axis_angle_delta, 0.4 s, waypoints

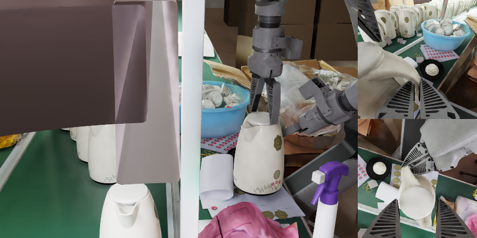R 289 109 269, -1 0 -100, -31 95 0, 92. L 220 43 171, 51 -57 -65, -75 -66 0, 12. Camera 577 1222 714, -5 -92 -38, -100 5 0

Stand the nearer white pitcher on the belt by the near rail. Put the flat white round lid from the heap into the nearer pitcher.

right position: 0.2 0.0 -0.1; rotation: -0.18 -0.74 -0.65 0.3; gripper: 9.3
left rotation: 0.78 0.37 -0.51 0.1; gripper: 0.0
